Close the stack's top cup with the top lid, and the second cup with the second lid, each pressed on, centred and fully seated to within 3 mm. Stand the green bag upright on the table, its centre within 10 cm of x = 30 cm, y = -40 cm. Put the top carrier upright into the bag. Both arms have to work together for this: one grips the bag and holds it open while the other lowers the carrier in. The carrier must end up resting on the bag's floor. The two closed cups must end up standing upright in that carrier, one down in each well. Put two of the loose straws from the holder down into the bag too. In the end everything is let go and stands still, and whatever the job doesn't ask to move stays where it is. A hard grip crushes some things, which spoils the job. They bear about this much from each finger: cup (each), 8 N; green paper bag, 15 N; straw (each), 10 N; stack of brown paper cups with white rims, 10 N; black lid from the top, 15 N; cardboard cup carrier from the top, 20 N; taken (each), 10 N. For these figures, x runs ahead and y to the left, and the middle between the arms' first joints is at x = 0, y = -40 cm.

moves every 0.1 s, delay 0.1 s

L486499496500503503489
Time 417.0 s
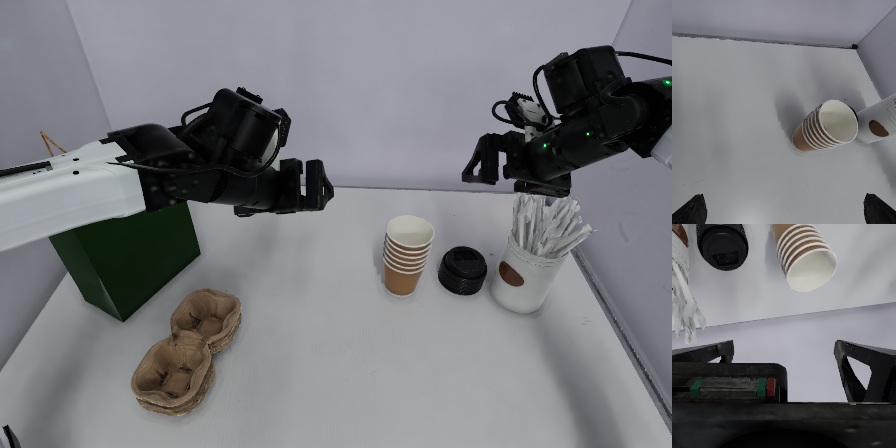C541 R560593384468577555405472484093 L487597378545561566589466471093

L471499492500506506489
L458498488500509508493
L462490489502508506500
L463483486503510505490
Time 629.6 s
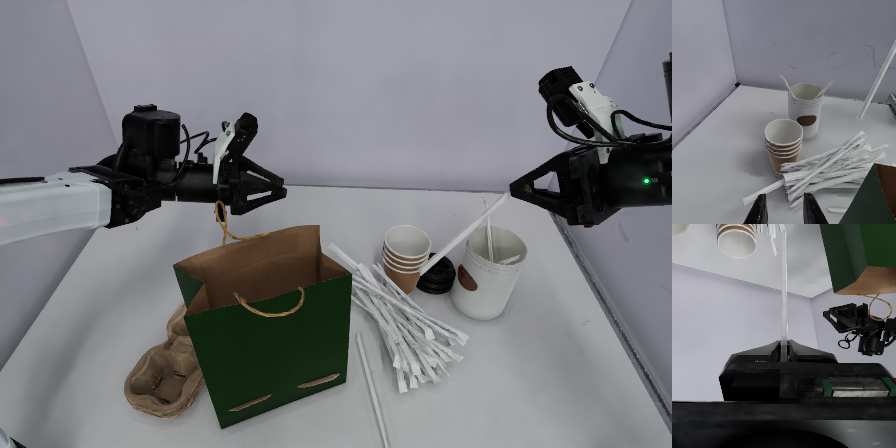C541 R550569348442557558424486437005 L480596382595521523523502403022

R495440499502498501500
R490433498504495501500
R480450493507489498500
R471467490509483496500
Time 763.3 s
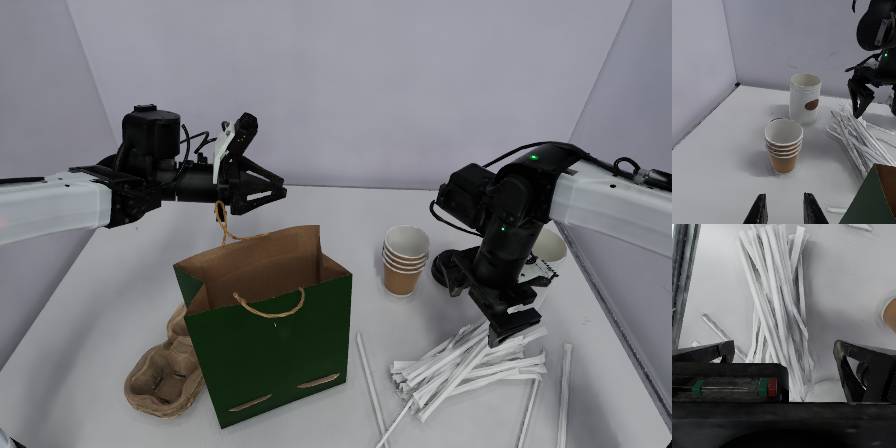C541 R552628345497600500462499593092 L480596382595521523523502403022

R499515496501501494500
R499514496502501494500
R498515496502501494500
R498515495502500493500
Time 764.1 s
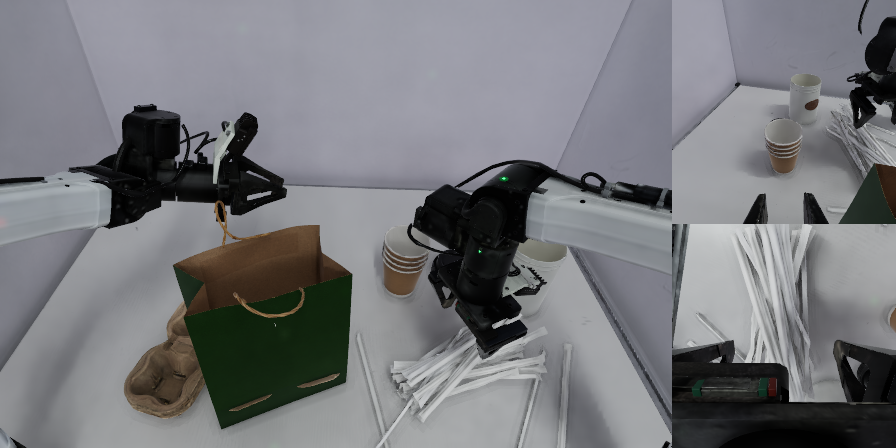C541 R550633344506600504460499592092 L480596382595521523523502403022

R501514497501501495500
R501516496501501495500
R500516496501500495500
R500516496501500495500
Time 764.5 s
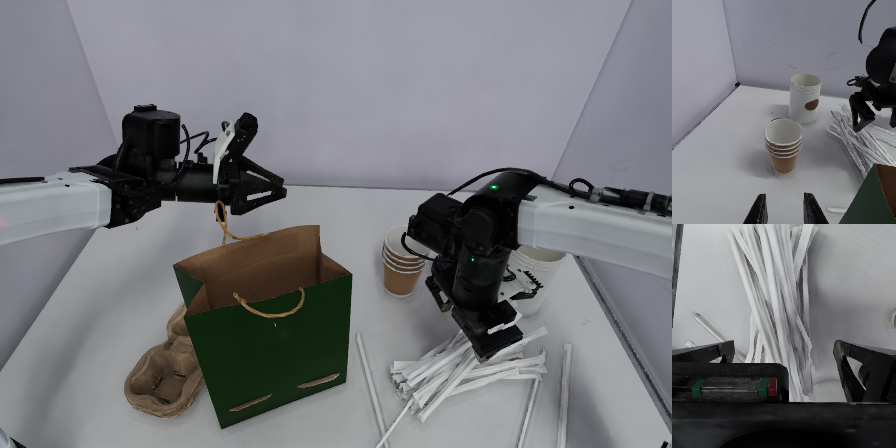C541 R550636344509599505460499592092 L480596382595521523523502403022

R501513497501501496500
R502513497501501496500
R503514497501501497500
R503515497500500497500
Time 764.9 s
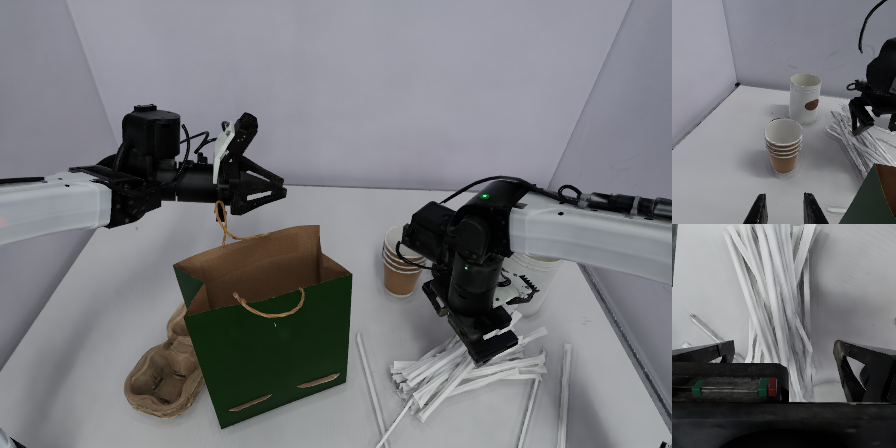C541 R550638344511599506460499592092 L480596382595521523523502403022

R503516497
R502513497
R502513497
R503514497
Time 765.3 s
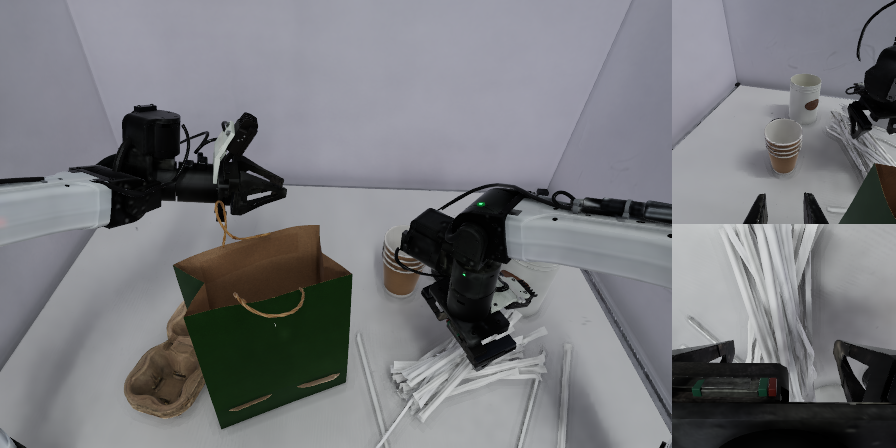C541 R550641344512599506460499592092 L480596382595521523523502403022

R503515497
R504516497
R504516498
R504516498
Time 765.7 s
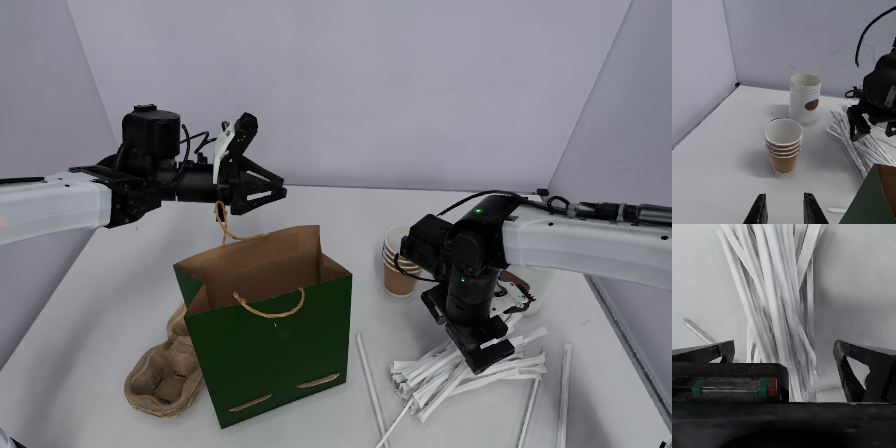C541 R550643343512599506460499592092 L480596382595521523523502403022

R504515499
R505515499
R505515499
R505516498
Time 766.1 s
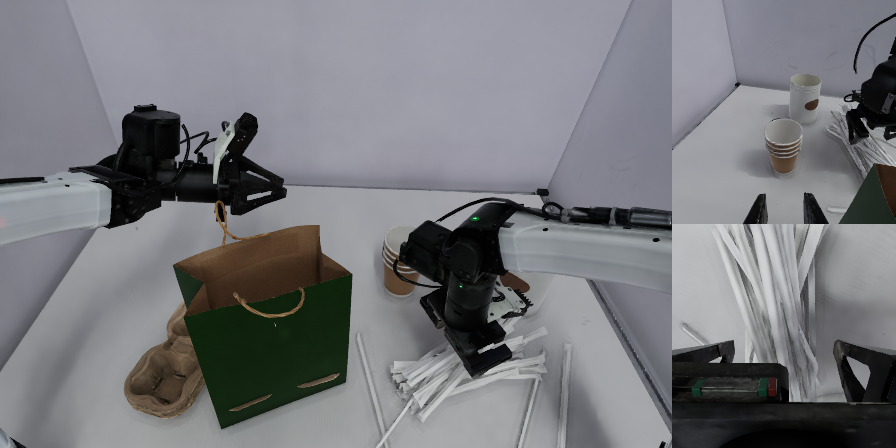C541 R550646343512599506460499592092 L480596382595521523523502403022

R505516498
R505516499
R505515499
R505515499
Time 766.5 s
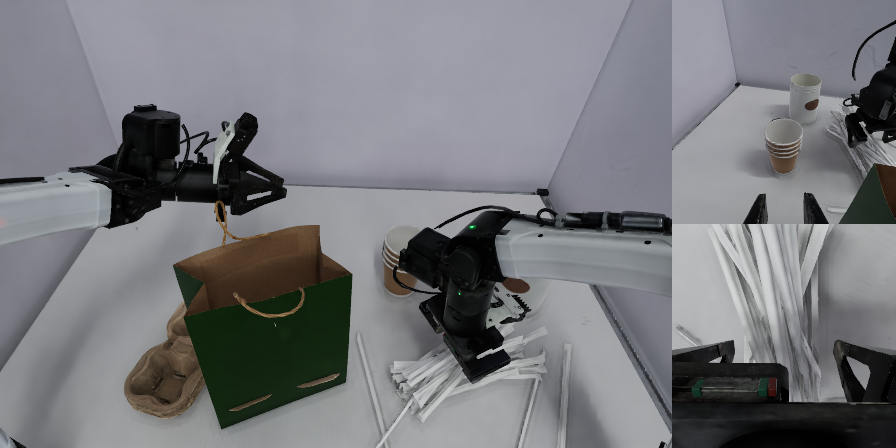C541 R550649343512599506460499592092 L480596382595521523523502403022

R506515499
R506516499
R507516499
R507516500
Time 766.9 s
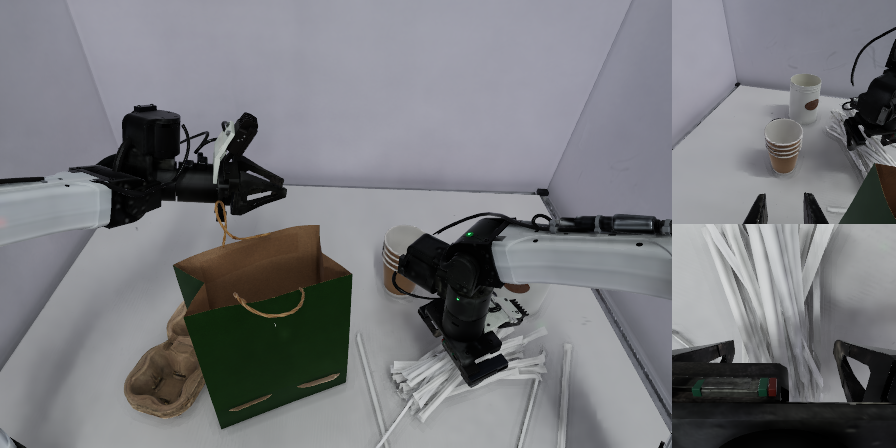C541 R550652343512599506460499592092 L480596382595521523523502403022

R507515500
R507515501
R507515500
R508515500
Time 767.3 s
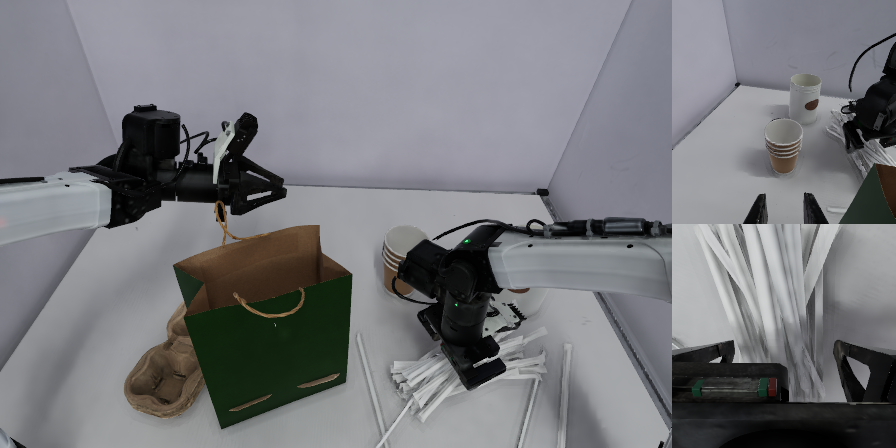C541 R550655343512599506460499592092 L480596382595521523523502403022

R508516499
R508515500
R508513500
R507510498
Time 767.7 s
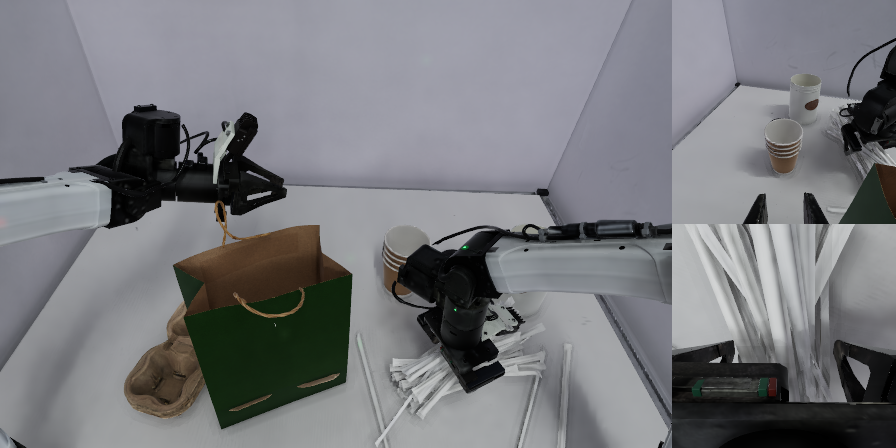C541 R551657344512599507460498591092 L480596382595521523523502403022

R507510496
R508509495498501498500
R508509495498501498500
R508509495498501498500
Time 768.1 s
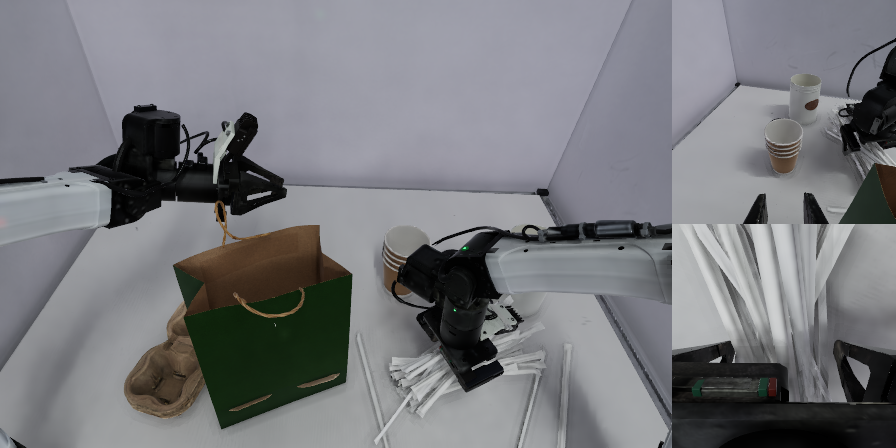C541 R551658345512599509459497591092 L480596382595521523523502403022

R500500500500500500500
R500500500500500500500
hold
hold
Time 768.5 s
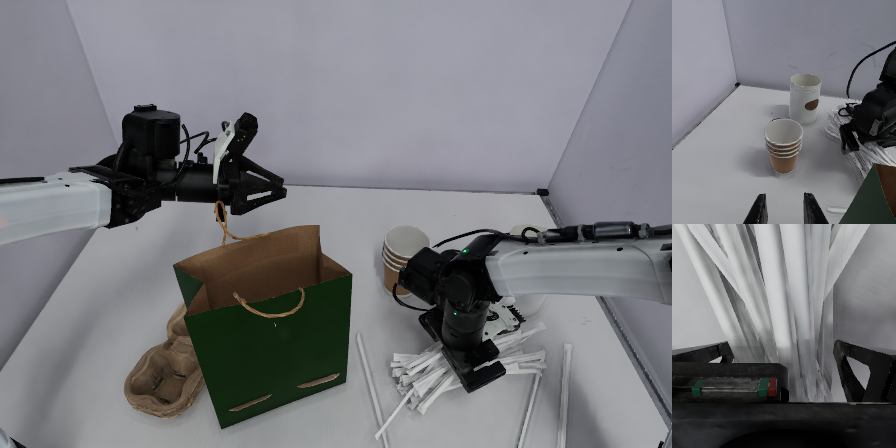C541 R552658345514598511459496591092 L480596382595521523523502403022

R498499499499500501492
R498499499499500501492
R498499499499500501494
hold
hold
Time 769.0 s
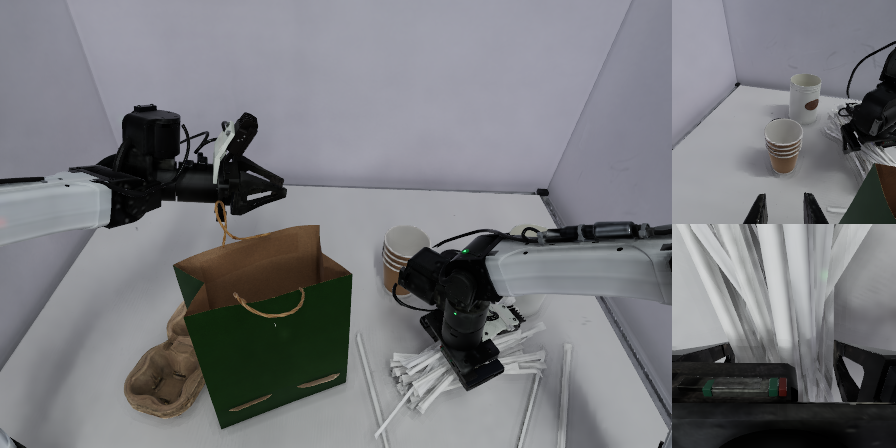C541 R552658345514598511459496591085 L480596382595521523523502403022

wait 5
R499499500500500501507
R499499500500500501507
R499500500500500501505
hold
hold
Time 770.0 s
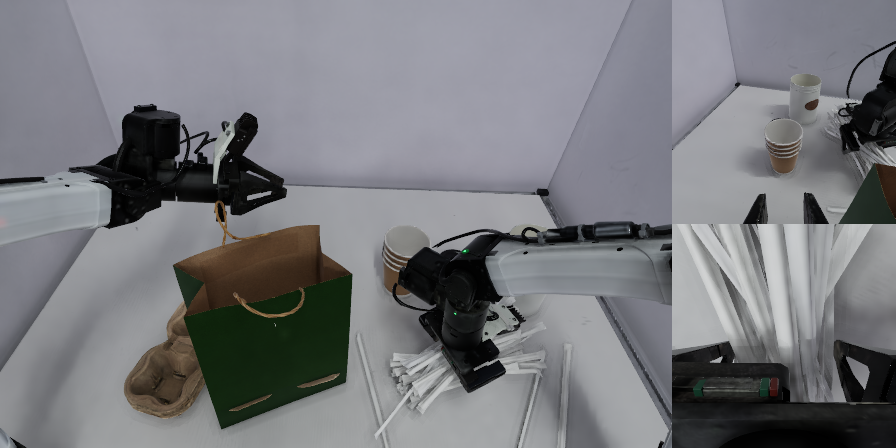C541 R552658345514598511459496591091 L480596382595521523523502403022

hold
R499500500500500500491
R499500500500500500491
R499499500500500500493
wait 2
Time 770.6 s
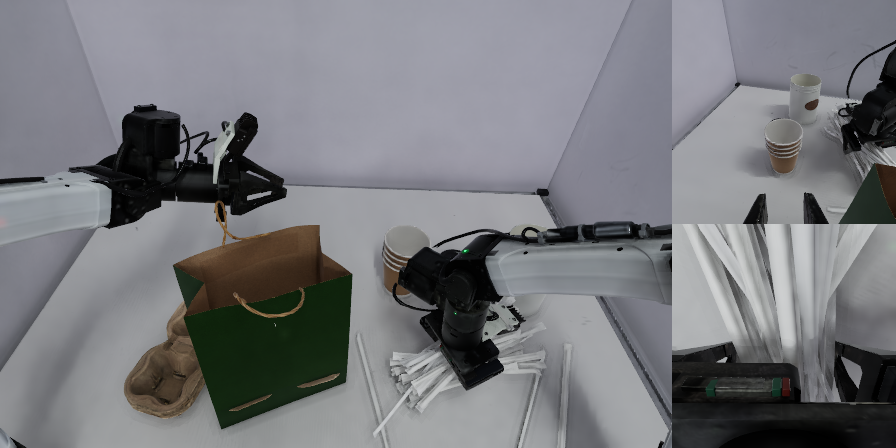C541 R552658345514598510459496591082 L480596382595521523523502403022

hold
hold
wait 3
R501500500500500500506
R501500500500500500507
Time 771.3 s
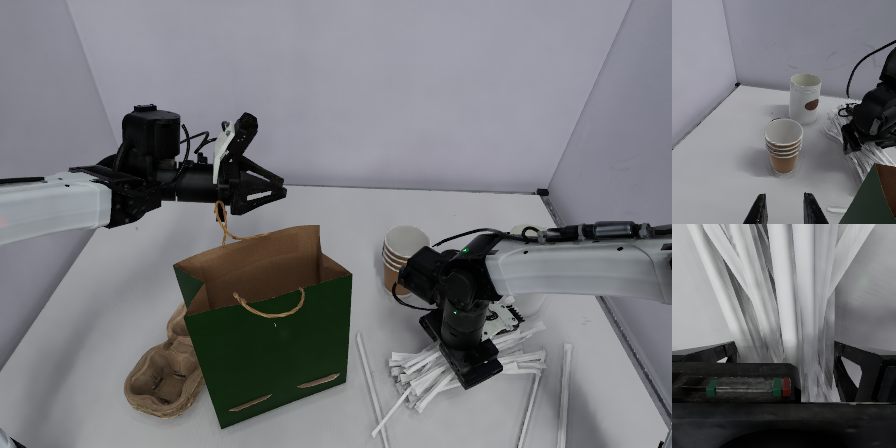C541 R552658345513599510459496591083 L480596382595521523523502403022

R501500500500500500505
hold
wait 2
R501500500500500500491
R501500500500500500491
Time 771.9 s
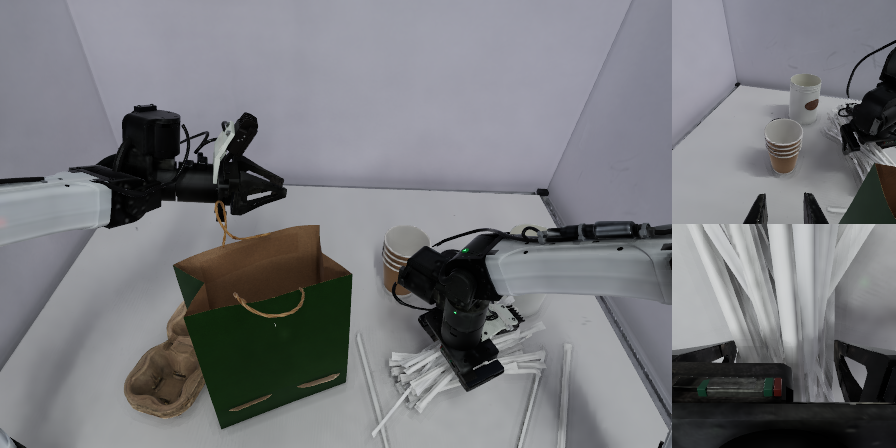C541 R552658345513599510459496591087 L480596382595521523523502403022

R501500500500500500494
hold
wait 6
R501500500500500499505
R501500500500500499505
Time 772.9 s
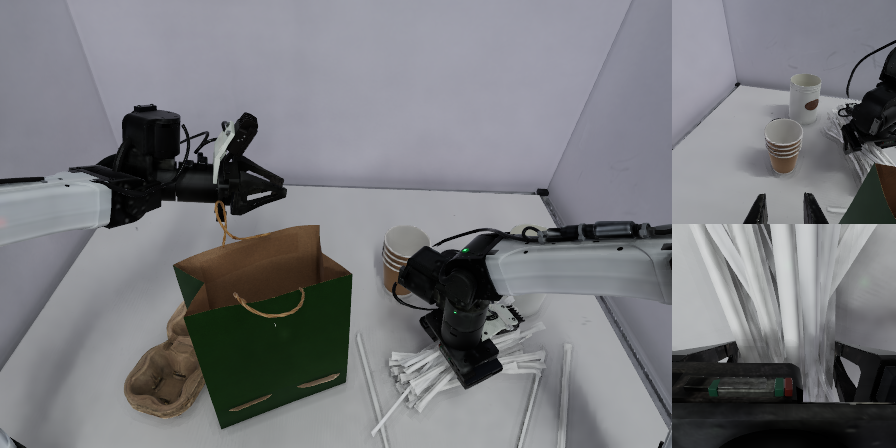C541 R552658345513599510459496591081 L480596382595521523523502403022

R501500500500500499505
hold
hold
hold
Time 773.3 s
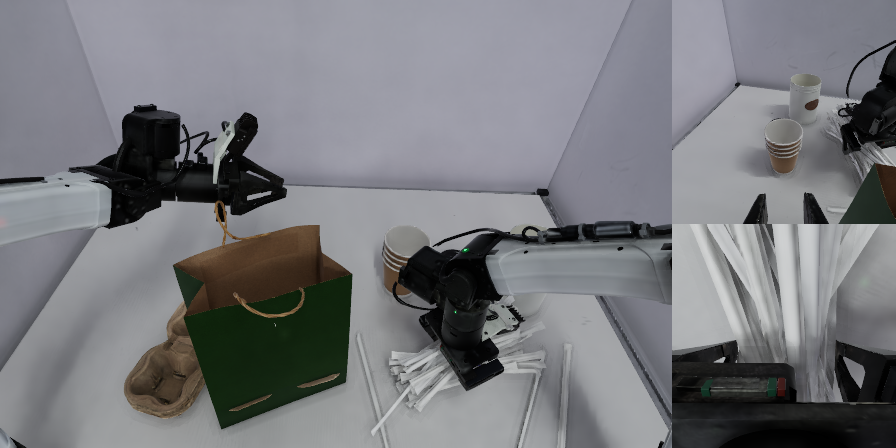C541 R552658345513599510459497591086 L480596382595521523523502403022

R500500500501500500491
R500500500501500500491
R500500500501500500493
hold
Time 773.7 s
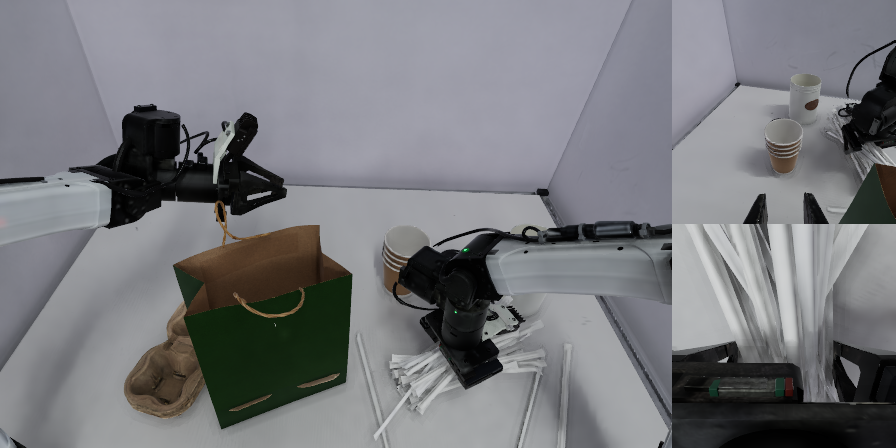C541 R552658345513599510459497591080 L480596382595521523523502403022

hold
hold
R500500500500500500507
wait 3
R501493500
R501485500
R503473500501500500500
R505462501502501501500
R505446505506501503500
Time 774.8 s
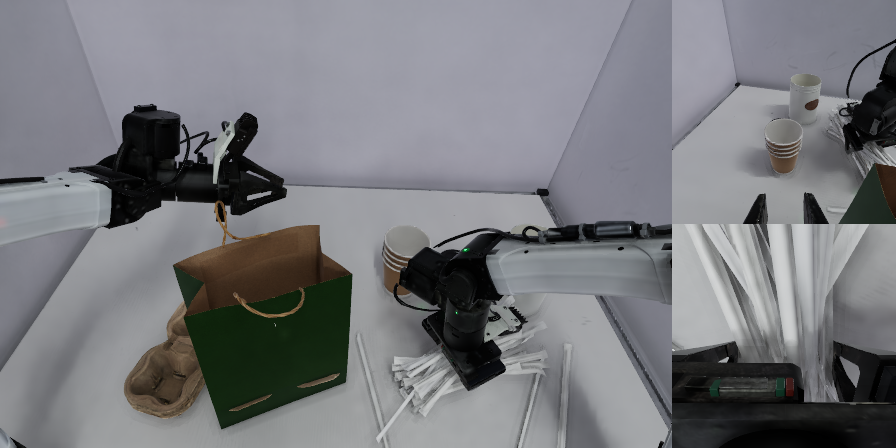C541 R553657344515599507459499591080 L480596382595521523523502403022

R504434509510502506500
R507429509512502506500
R511429509512503505500
R512431511513503505500
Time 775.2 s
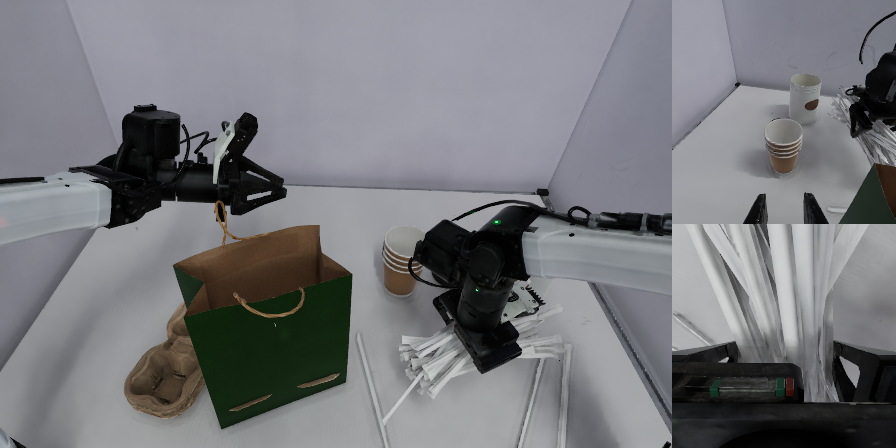C541 R554642344510599513460492591080 L480596382595521523523502403022

R513433514514504505500
R511435521518504506500
R508436527522505508500
R504440536526506509500
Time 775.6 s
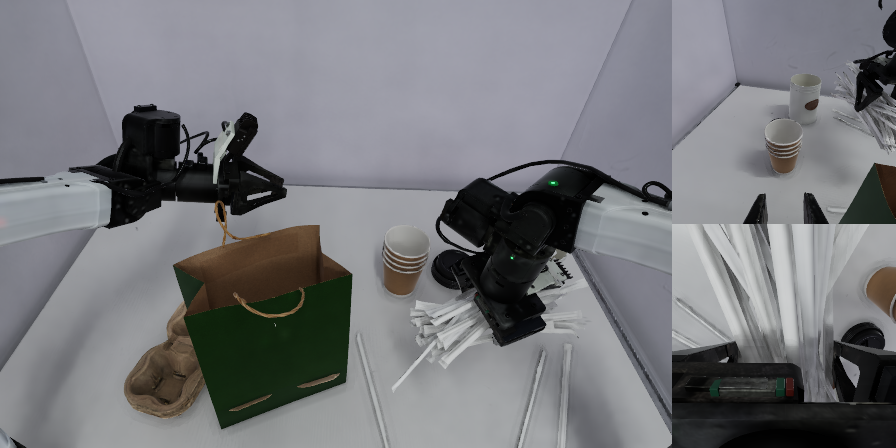C541 R556626347503597523464480591080 L480596382595521523523502403022

R500444542528506511500
R497447548530507512500
R493447553533507514500
R490445556535507515500
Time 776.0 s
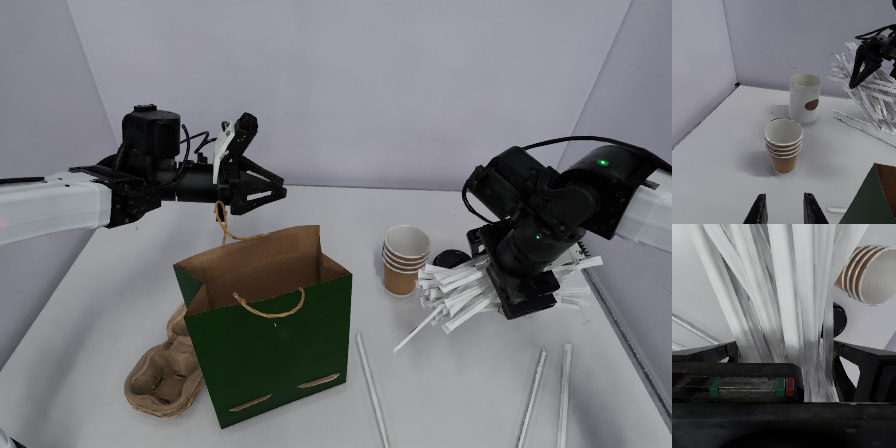C541 R557615354498592539471462588080 L480596382595521523523502403022

R489442557536507516500
R489444558536507516500
R489447558535507515500
R487451558535507514500
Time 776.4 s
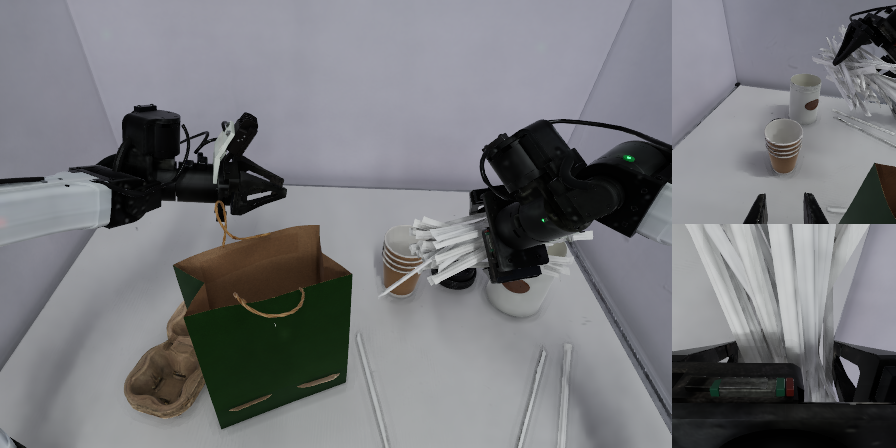C541 R554606366489579561483438577080 L480596382595521523523502403022

R484452559535507515500
R488458547529506512500
R486462547527506511500
R485466549526507510500
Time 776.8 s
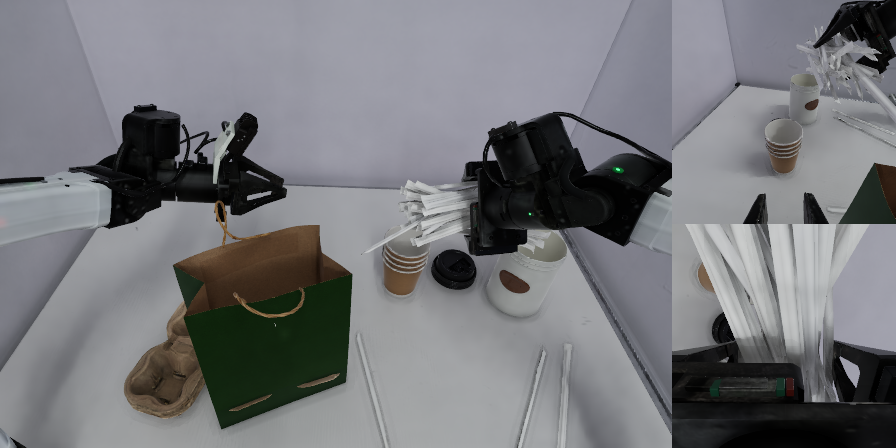C541 R550599378484562577494422562080 L480596382595521523523502403022

R487473542522506508500
R488476541521506508500
R490473538521505508500
R490470538521505508500
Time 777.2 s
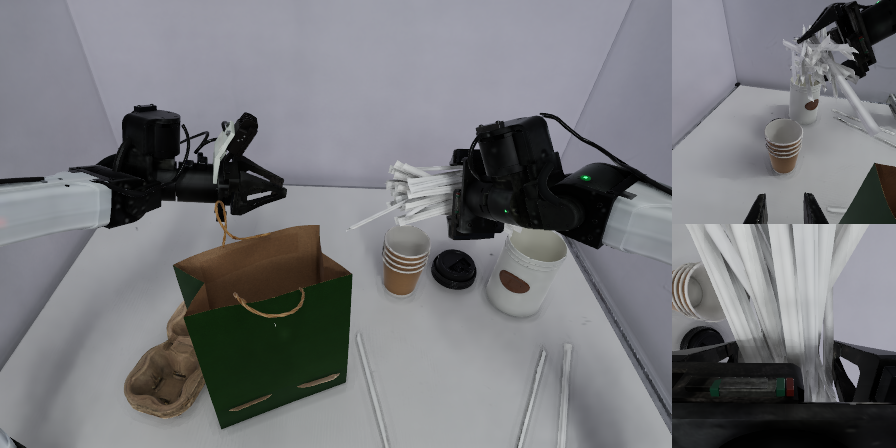C541 R546598387483551584500415552080 L480596382595521523523502403022

R493473531518505507500
R494475527516505506500
R495475524516504506500
R496476523515504505500
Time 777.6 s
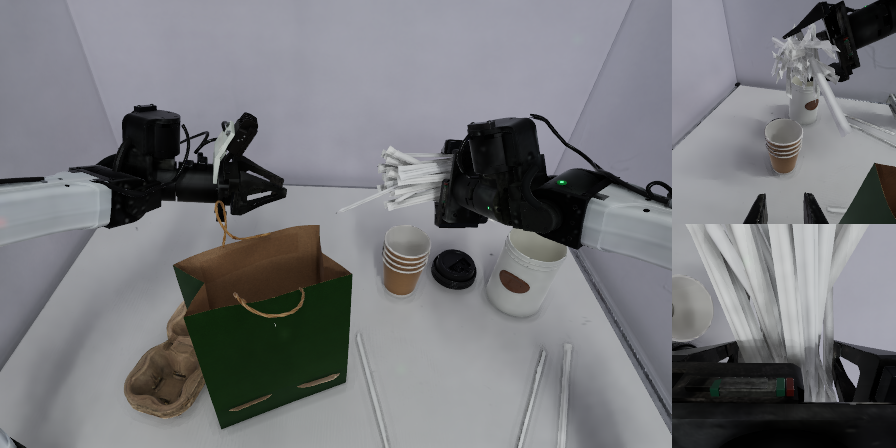C541 R543597393482543589505410544080 L480596382595521523523502403022

R496477522514504505500
R497478521513504504500
R498478520513504505500
R498477520513504505500
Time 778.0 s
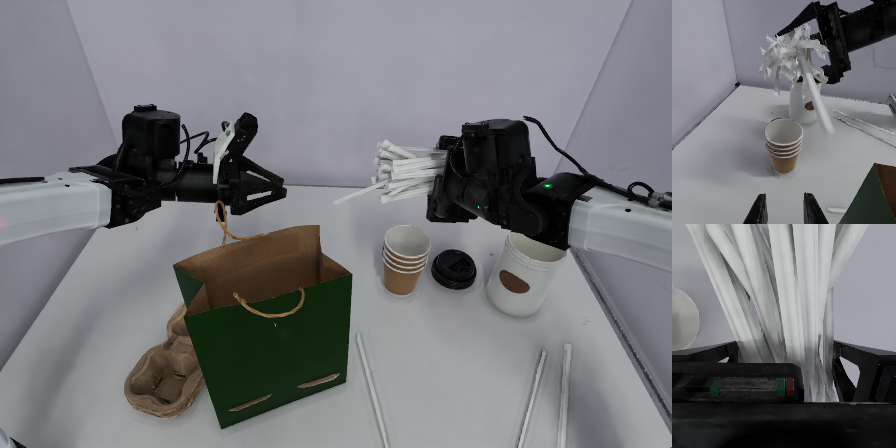C541 R541597396482538591508409540080 L480596382595521523523502403022

R499476518513504505500
R500477516512504504500
R501477513511504503500
R502478511510504503500
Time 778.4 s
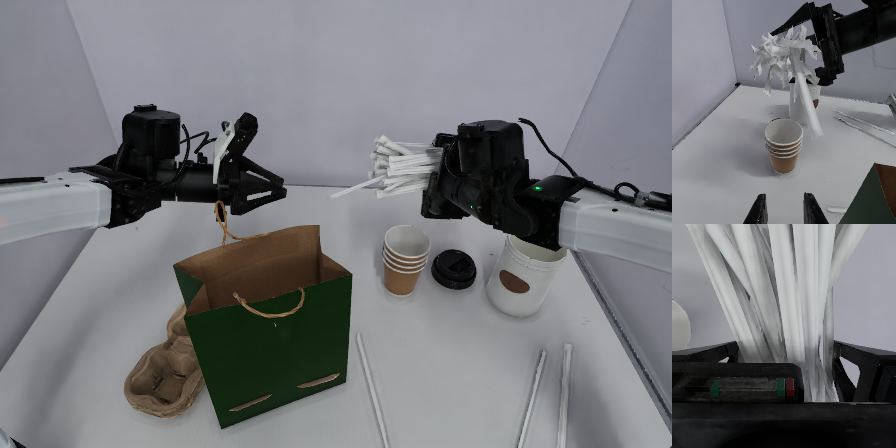C541 R540596399482534592510407536080 L480596382595521523523502403022

R502479510509503502500
R502480510509503502500
R502480509509503502500
R501481508508502502500
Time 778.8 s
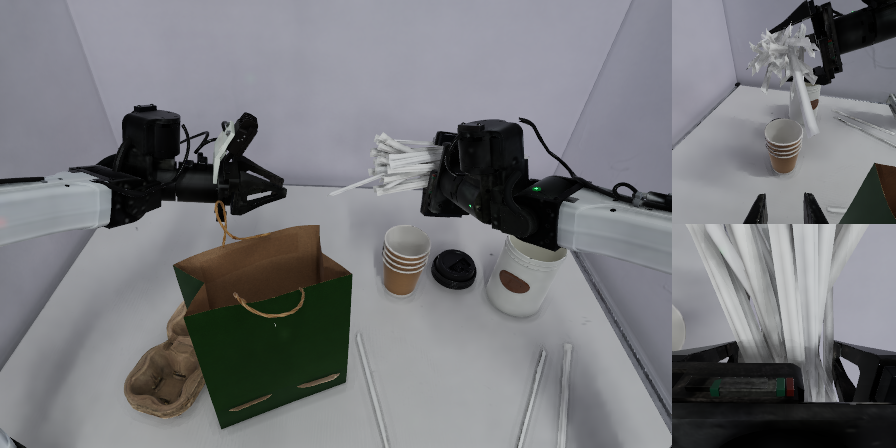C541 R540595399483532593511407534080 L480596382595521523523502403022

R501483507507502503500
R501486505505501502500
R500489503503501502500
R499493501
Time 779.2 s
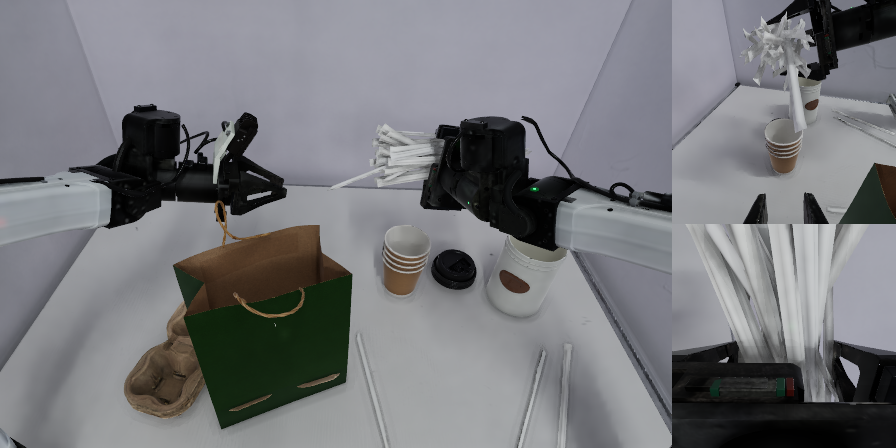C541 R540592401485527595512405529080 L480596382595521523523502403022

R498495500
R498496500
R498496500
R499498499
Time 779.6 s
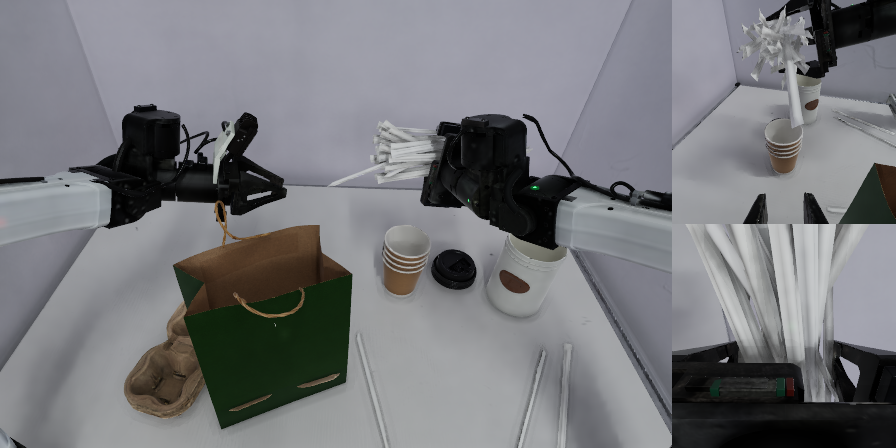C541 R541591402485526595513405528080 L480596382595521523523502403022

hold
R499502499
R499503499
R499503499 L512496499
R499503499 L524491499500499498500
R499503499 L534488502501497498500
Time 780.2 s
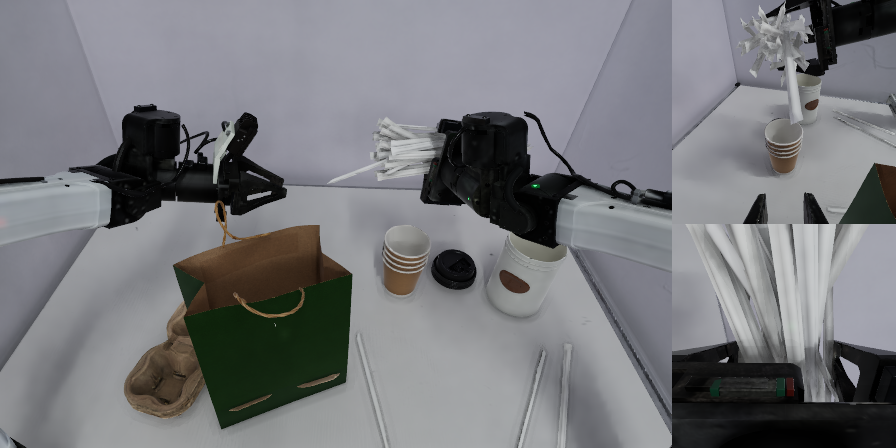C541 R540590402485525596513405527080 L481596382595521523524502403022

R499502499 L541486503501497497500
R499502499 L530489506501496497500
R499502499 L524492510501495497500
L521495512501495498500
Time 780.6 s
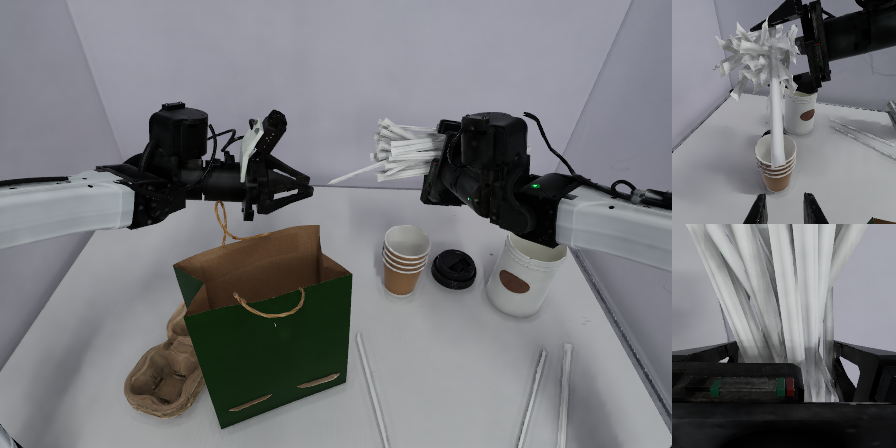C541 R541591402485526595513405528080 L491594380595520523523502403022

L518494510501497498500
L520495508
L518496507
L518495508502498498500
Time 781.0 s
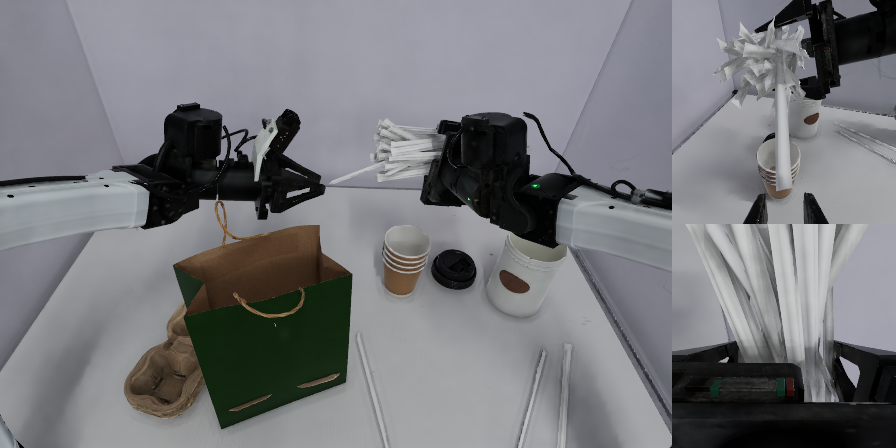C541 R541591402485526595513405528080 L495594382595520525525501403022

L515495506
L513496505
L512494506
L513494506
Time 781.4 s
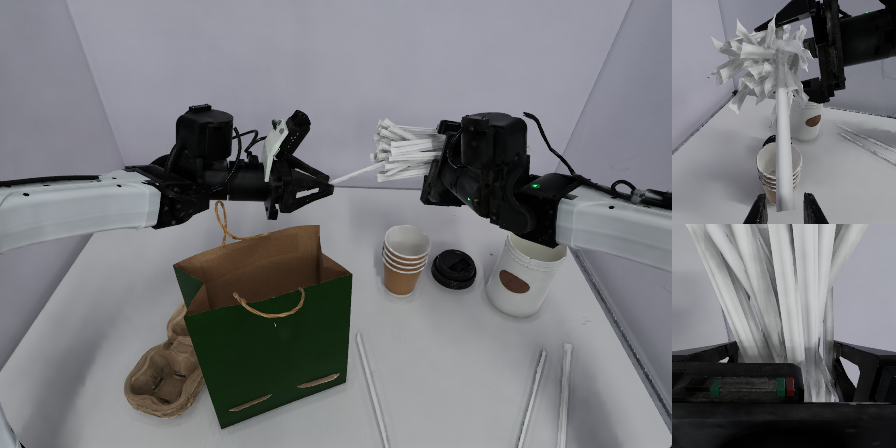C541 R541591402485526595513405528080 L498595383595520525526501403022

L515495506
L515496505
L512495504
L509494503
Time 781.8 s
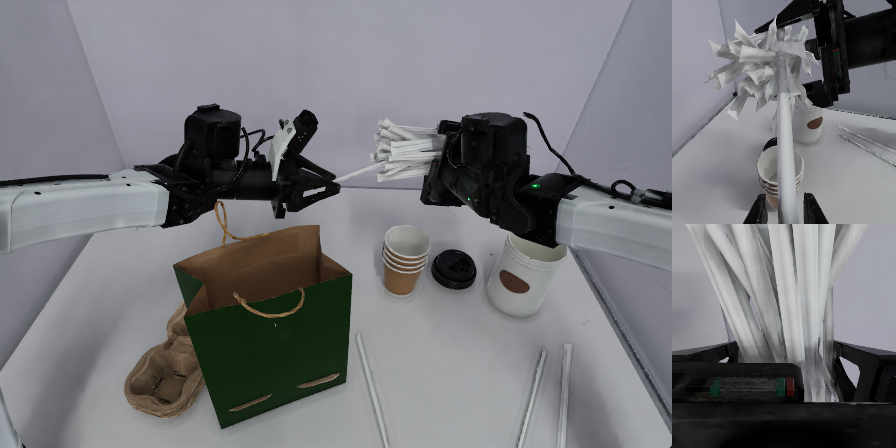C541 R541591402485526595513405528080 L501595384595519526526502403022

L506493503
L506493503
L506493503
L505494502
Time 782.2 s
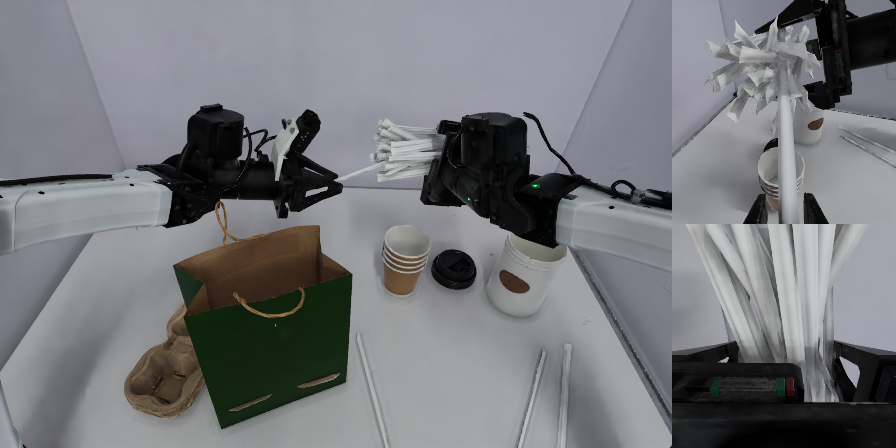C541 R541591402485526595513405528080 L502595385595519526526502404022

L504497501
hold
hold
hold
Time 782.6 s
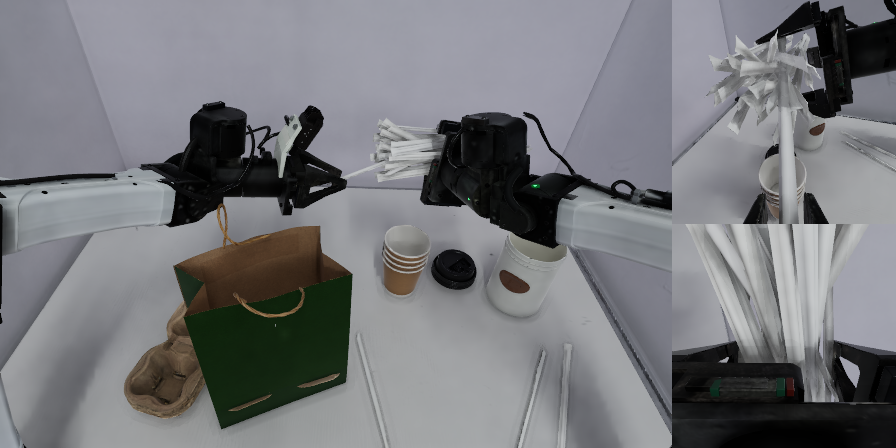C541 R540591402485526595513405528080 L503594385595517527527503404022

hold
hold
L499501499500500500484
L499501499500500500484
L499501500500500500491
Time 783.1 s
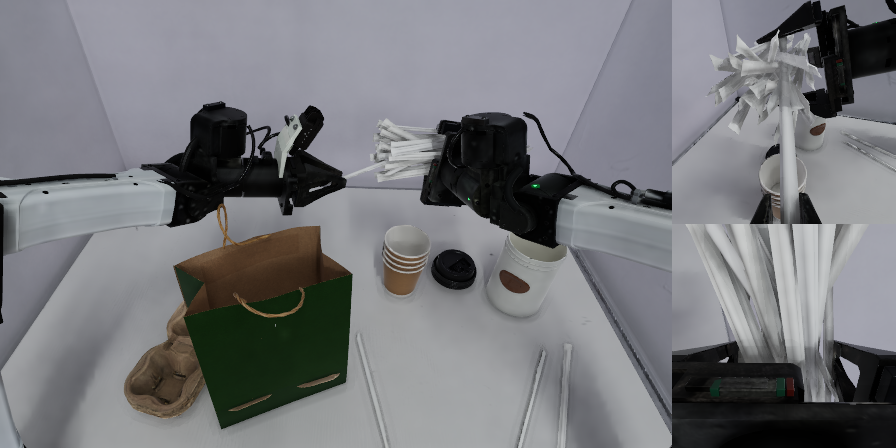C541 R540591402485526595513405528080 L503594385595517527527503404010

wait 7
R503499501
R506498501
R507498502
R510497502
R512496503
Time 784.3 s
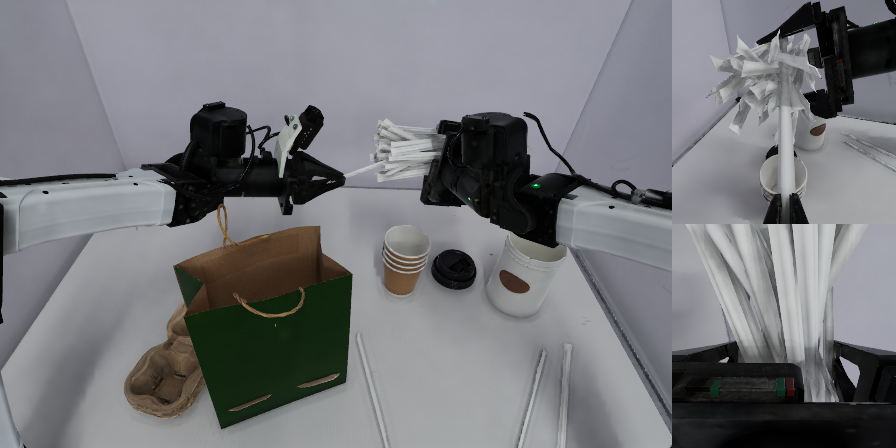C541 R540591402484526595514405528080 L503594385595517527527503404004

R514495502
R516494502
R517493502
R518492501
